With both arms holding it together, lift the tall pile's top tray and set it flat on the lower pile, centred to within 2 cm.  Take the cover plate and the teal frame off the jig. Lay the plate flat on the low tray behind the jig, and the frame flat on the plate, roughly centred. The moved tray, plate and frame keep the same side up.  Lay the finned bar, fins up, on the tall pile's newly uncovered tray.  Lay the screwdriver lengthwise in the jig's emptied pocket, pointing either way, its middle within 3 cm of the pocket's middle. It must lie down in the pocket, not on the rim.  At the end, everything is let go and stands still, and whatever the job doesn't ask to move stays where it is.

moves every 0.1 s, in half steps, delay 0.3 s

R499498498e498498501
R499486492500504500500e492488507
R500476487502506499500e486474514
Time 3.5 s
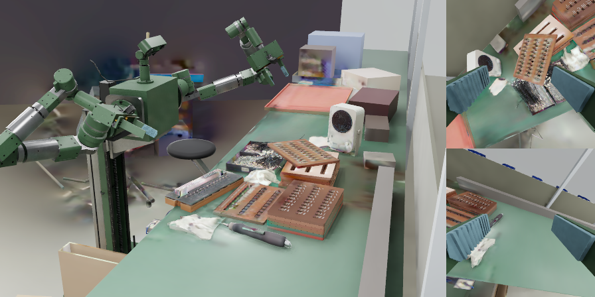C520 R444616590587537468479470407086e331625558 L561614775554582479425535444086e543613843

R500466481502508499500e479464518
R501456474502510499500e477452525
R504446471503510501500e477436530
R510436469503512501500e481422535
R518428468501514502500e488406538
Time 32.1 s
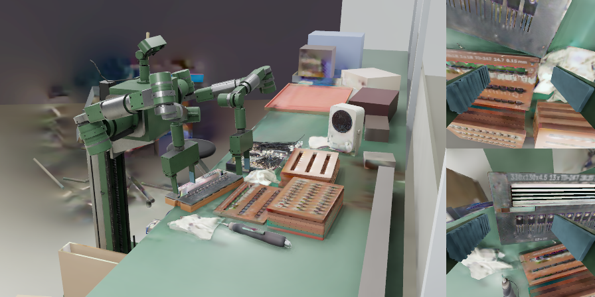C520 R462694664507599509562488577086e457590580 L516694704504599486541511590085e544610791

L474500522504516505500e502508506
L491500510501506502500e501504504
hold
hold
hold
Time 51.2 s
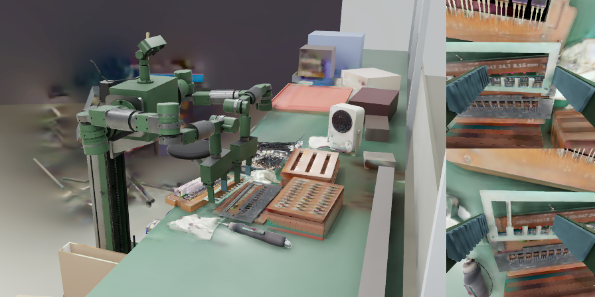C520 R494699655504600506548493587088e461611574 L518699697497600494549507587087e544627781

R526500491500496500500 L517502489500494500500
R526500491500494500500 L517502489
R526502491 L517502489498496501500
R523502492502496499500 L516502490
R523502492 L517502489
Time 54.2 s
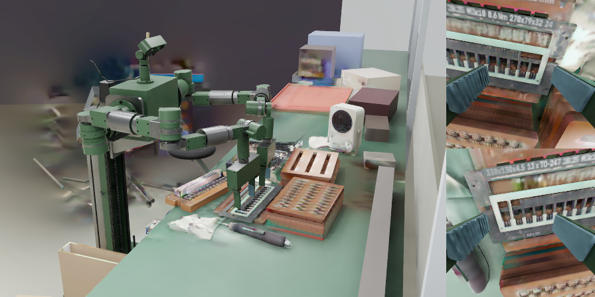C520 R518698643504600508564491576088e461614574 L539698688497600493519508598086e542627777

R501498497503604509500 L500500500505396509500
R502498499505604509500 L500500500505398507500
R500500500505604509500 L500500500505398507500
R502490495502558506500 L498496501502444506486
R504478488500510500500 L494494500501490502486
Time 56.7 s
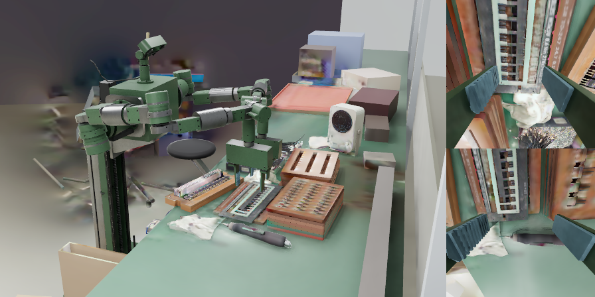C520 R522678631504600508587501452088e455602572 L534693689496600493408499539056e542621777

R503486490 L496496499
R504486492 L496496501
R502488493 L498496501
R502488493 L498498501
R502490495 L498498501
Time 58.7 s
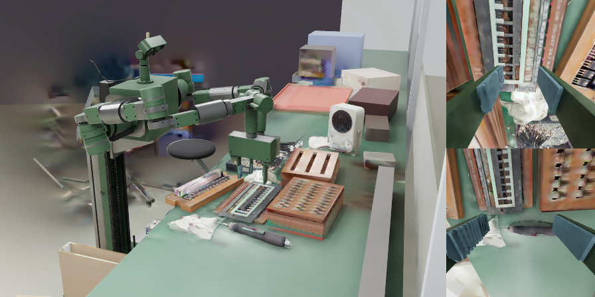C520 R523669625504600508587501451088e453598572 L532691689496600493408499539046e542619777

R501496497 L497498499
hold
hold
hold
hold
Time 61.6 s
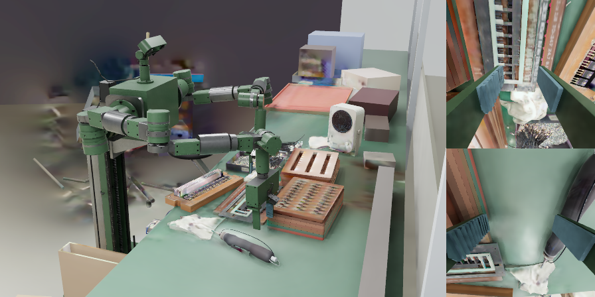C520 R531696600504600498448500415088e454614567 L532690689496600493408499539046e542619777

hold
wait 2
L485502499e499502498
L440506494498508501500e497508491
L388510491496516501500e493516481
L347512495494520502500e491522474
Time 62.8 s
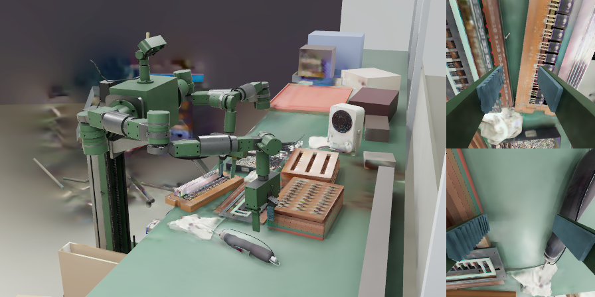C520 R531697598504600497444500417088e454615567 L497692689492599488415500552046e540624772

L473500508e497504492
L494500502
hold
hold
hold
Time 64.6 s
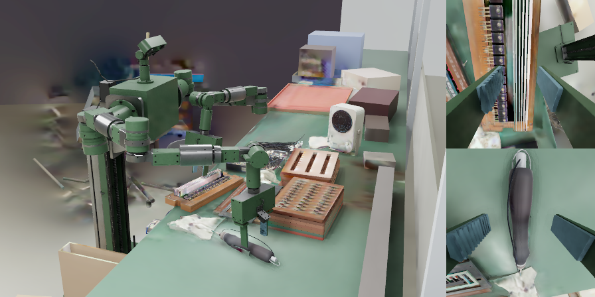C520 R522698576504600497431500427084e441617556 L474693694488598484421500561046e538628767

R490522512500498500490 L497520497
R490524512500500500491 L499522498
R490524512 L500522500
R491518510 L500518500
R495514504500500500494 L498514501
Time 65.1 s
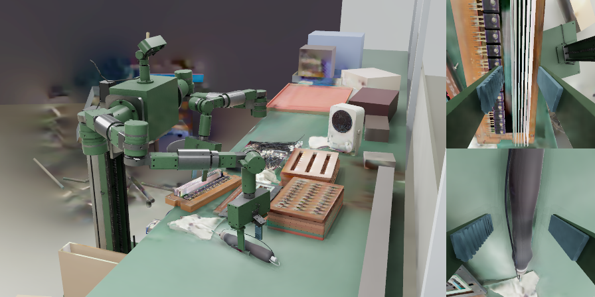C520 R519704580504600497433500426076e439619555 L474698693488598484420500561046e537631766

R498512501500500500494 L498514501
R500508500500500500460 L500508500500500500460
R500504500500500500460 L500502500500500500460
R500500500500500500460 L500500500500500500470
R500500500500500500463 L500500500500502500472
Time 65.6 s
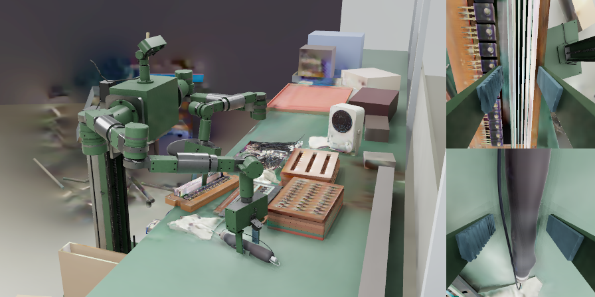C520 R518708581504600497433500426071e439620554 L473702693488598484421500561046e537634766

R503500501500500500464 L500500500500502500472
R501500502500498500464 L500500500500500500472
R501500504500498500464
R503492503 L500492500
R501484502 L500486500
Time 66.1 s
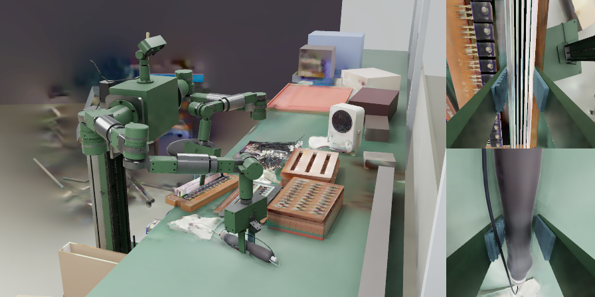C520 R517709580503600496432499427037e439620554 L473703693487598484421500561029e537634766

R501466502 L500470500
R502450499 L500454500
R501458508 L506464500
R495474517 L511480502
R494478519 L514486503
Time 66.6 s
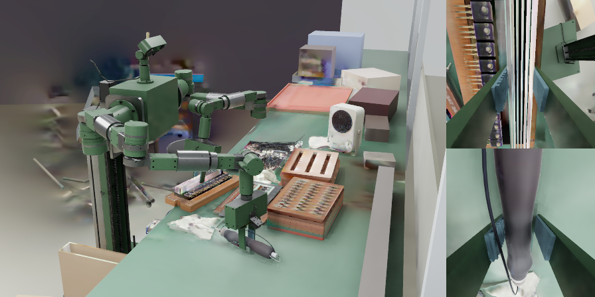C520 R517704581502600496433499426037e439619555 L473699694487598485421499561029e537632766

R494478519 L514484503
R494478519 L511484502
R496478518 L511486502
R496478518 L514486503
R494478519 L514486503
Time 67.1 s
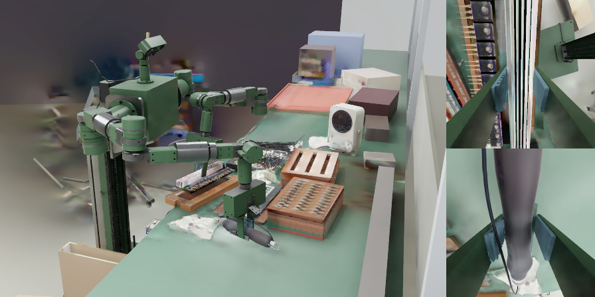C520 R516697585503600496433499426037e439615555 L475694695487598485421499561029e538628768

R498486511 L509490501
R497486510 L507490502
R496484512 L509490501
R497484514 L509490501
R498486513 L509490501
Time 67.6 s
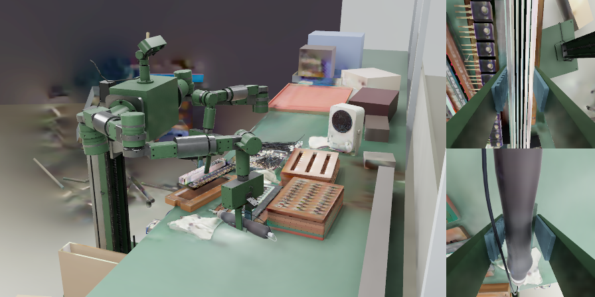C520 R515693589503600496433499426037e439612555 L478691695487598485421499561029e539627770

R498486511 L507490502
R497488510 L507490502
R497490510 L507492502
R498490507 L506494500
R498490507 L504494501
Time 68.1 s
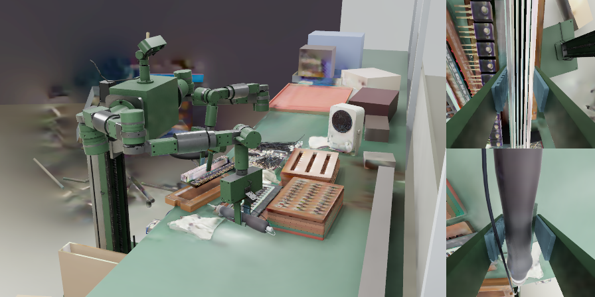C520 R514689592503600496433499426037e439611556 L480689696487598485421499561029e540625771

R498492507 L504494501
R498492507 L504494501
R498494505 L504494501
R499494504 L504496501
R499494504 L504496499
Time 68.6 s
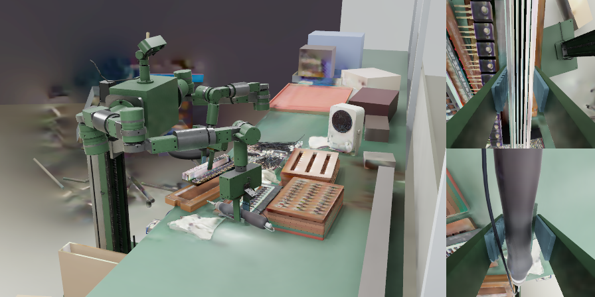C520 R513687593503600496433499426037e439609556 L481687697487598485421499561029e540625772

R499494504 L502496499
R499496504 L502496499
R499496504 L503496501
R499496504 L503496501
R499494504 L502496499
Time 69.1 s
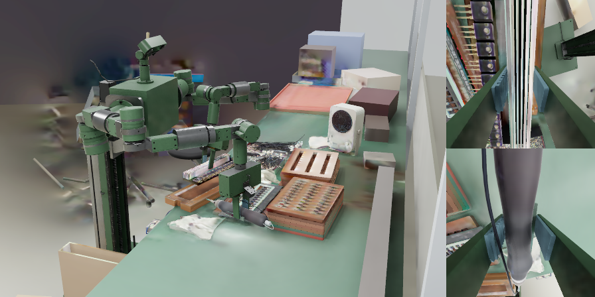C520 R513686595503600496433499426037e439609557 L482686697487598485421499561029e540624773

R499494503 L504496499
R499494503 L504496499
R499496504 L502496499
R499496504 L503498501
R499496504 L503498501
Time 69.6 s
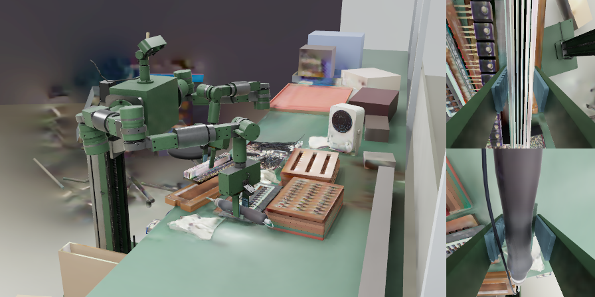C520 R512685595503600496433499426037e439608557 L482686697487598485421499561029e541624773

R499496503 L502496499
hold
hold
hold
hold
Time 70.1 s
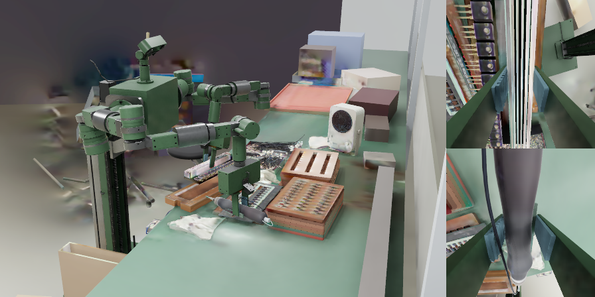C520 R512684596503600496433499426037e439608557 L483685697487598485421499561029e541624774

L516498496e502500506
L554494489499496498490e507502519
L605488484497488499490e515504537
L652486486497484499490e520508556
L692486501499482498490e523510568
L718490528499480498490e522510579
L731494557500478500490e520512586
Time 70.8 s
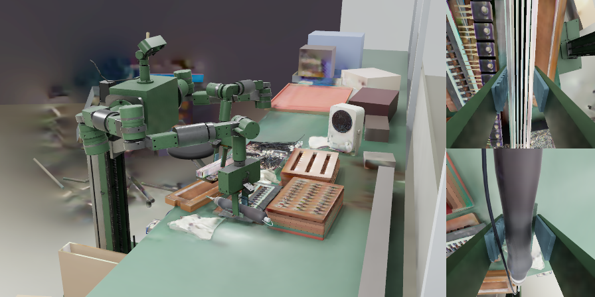C520 R512684596503600496433499426037e439608557 L494684695488598484419500559029e542624778

L729498588500478500490e517512588
L711502609501478502490e512512585
L682506622501480504490e506512576
L645508618501484504490e504510564
L605508598501488502490e501506549
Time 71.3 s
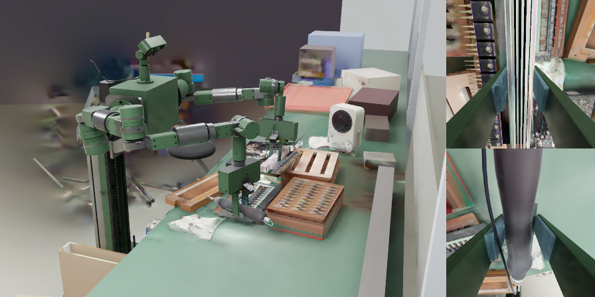C520 R512684596503600496433499426037e439608557 L556681707493598482410501543029e548627800

L560506559501492502490e500504530
L521502522e500502511
hold
hold
hold
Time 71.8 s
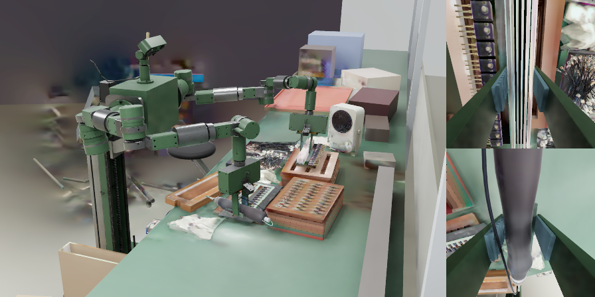C520 R512684596503600496433499426037e440608557 L586683731493598482405499532029e549629814

hold
R504502524499490498490e511500507
R509508590497462499490e543500531
R505518673498424501490e583500564
R485528737498396501490e610502594
R449534771498378501490e621506622
R410536777499370503490e617510641
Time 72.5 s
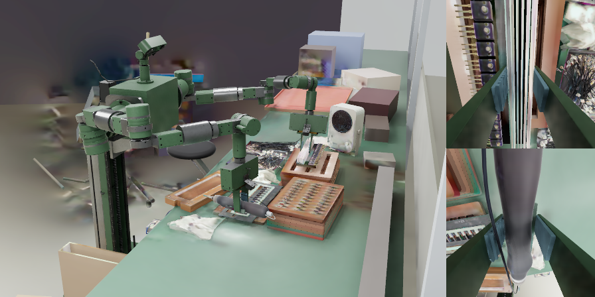C520 R513685609504600496449498414037e446608563 L586683731492598482405499532029e549629814

R379534754501376502490e602514648
R367530709503388501490e578514640
R380522650503412503490e554512614
R422514585501448502490e530510572
R469506532500480500490e512504532
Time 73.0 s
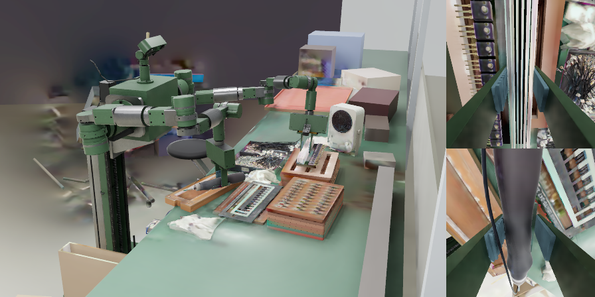C520 R493693676504600502556499417037e472610593 L586683731492598482405499532029e549629814

R494502506
hold
hold
hold
R501512502 L500506500
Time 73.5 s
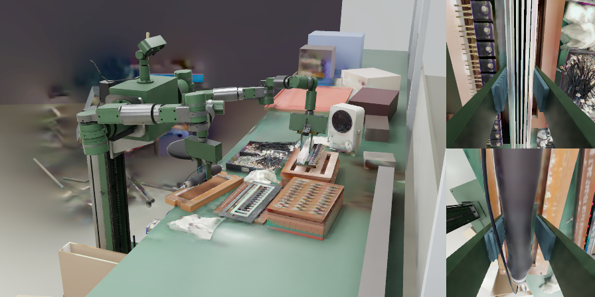C520 R479696691502600504580500440037e479611607 L586683731492598482405499532029e549629814

R502522506 L500512500
R504524505 L500512500
R501526504 L500516500
R501528502 L500520500
R500516500 L501514502
R500512500 L501510502
R500514500 L500514500
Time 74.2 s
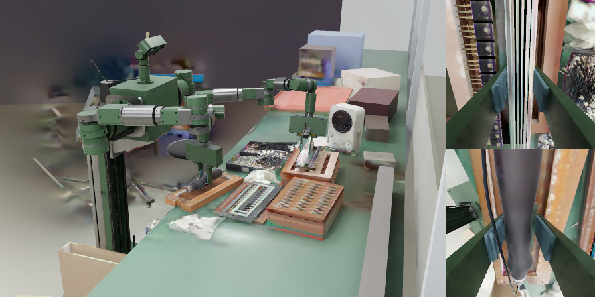C520 R480701692503600503580500440037e480614608 L585686731492598482405499532029e549631814

R500510500500502500517 L500510500500500500518
R500502500500502500517 L500504500500500500518
R500500500500500500512 L500500500500500500513
hold
hold
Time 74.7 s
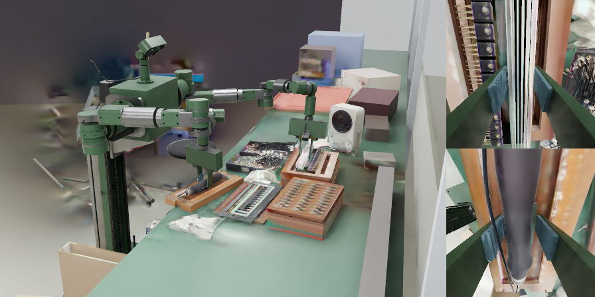C520 R480704692503600504579500439047e480616608 L585688730492598481406499533040e549632814

hold
R500474500 L500480500
R500446500 L500458500
R486430473500500500511 L478438510500500500513
R472426446500500500511 L459430521499500498513
R470424434500500500515 L452426526499500498517
R470422434500500500511 L454428527500500500513
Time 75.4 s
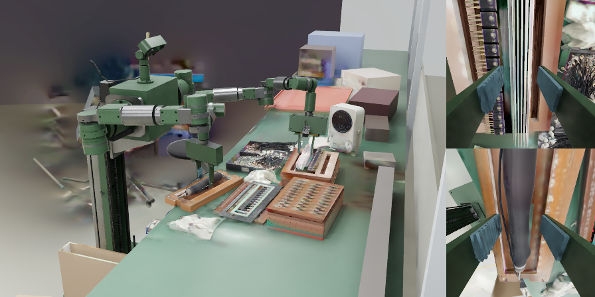C520 R480697691503600504579500439057e479612606 L584682731492598481406499533051e549629815

R470422434500500500514 L454428525500502500517
R470424434499500498511 L452428526500500500513
R484456461 L474456516
R496488489 L495486504
R500500500
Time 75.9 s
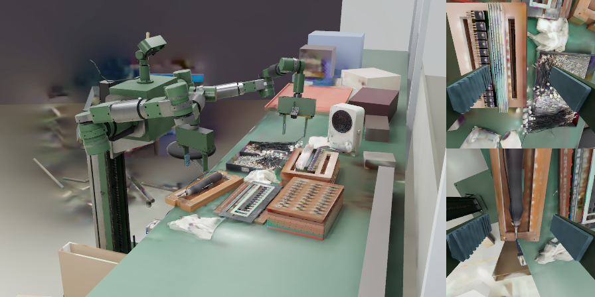C520 R471677675502600504579501439084e469600591 L572664737492598481406499533083e548621822

hold
hold
hold
hold
hold
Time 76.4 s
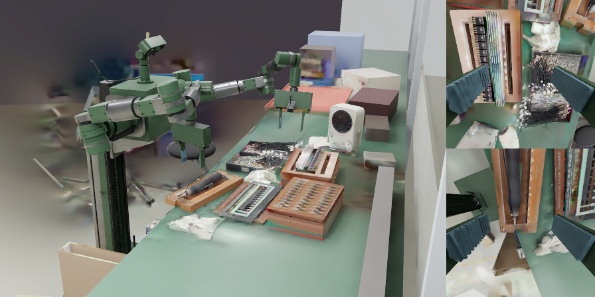C520 R470673672503600504579500439086e465597587 L570659738493598481406500533085e548619824

hold
hold
hold
hold
hold
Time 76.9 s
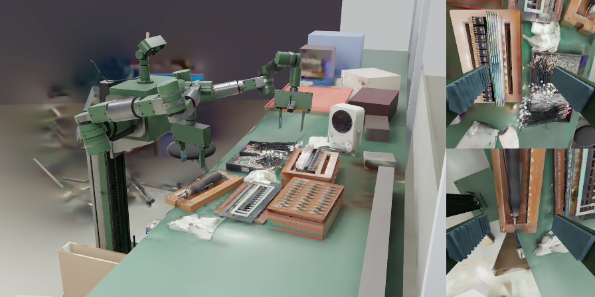C520 R470673672503600504579500439086e465597587 L570659738493598481406500533085e548619824

hold
hold
